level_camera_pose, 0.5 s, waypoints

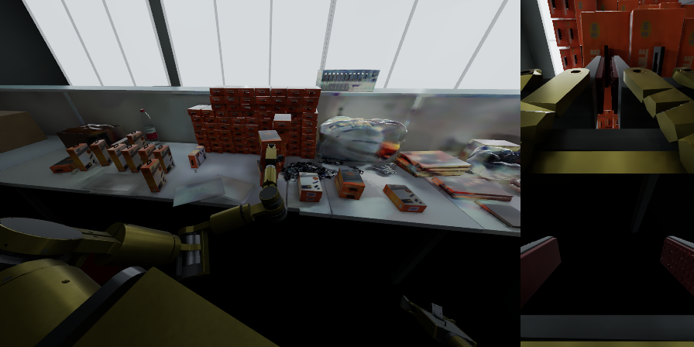R 629 810 268, 33 67 66, 90 0 -44, 83. L 53 328 731, 8 0 100, 0 100 0, 5. Base. Head 25 33. Camera 587, 0 55 84, 100 1 0
R657702317533567566590500456083 L513582433508500600500600500005 B500500500 E500500

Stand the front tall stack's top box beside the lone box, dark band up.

L510582430515500599501600500000 B500500499
